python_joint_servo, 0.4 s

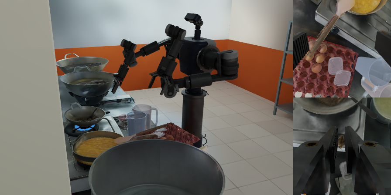R joints -23 83 43 -92 36 110 48, 582 -117 337, 47 5 -88, 10 -100 0, 8. L joints 8 106 70 102 -133 145 6, 467 380 476, 45 0 -89, 50 -83 25, 75. Camera 990 1675 950, -32 -88 -34, -94 34 0
right.servo_j([-0.398, 1.451, 0.746, -1.599, 0.635, 1.917, 0.839])
right.gripper.move(0.008)
left.servo_j([0.146, 1.850, 1.227, 1.780, -2.316, 2.527, 0.112])
left.gripper.move(0.075)

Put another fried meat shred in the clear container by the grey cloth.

right.servo_j([-0.647, 1.322, 0.454, -1.519, 0.693, 1.595, 0.939])
right.gripper.move(0.007)
